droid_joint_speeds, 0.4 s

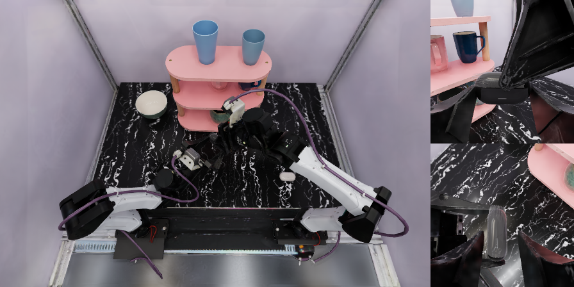R joints 49 74 77 -31 -3 11, 238 3 308, 53 70 -47, 72 -67 -18, 44. L joints -59 71 19 76 -14 7, 229 20 286, 66 -63 39, -68 -73 -3, 68. Camera -167 14 973, 50 1 -87, 1 -100 -1

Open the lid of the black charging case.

[0.00, 0.00, -0.01, 0.00, -0.01, 0.00, 0.50, 0.00, 0.00, 0.00, 0.00, 0.00, 0.00, 0.68]
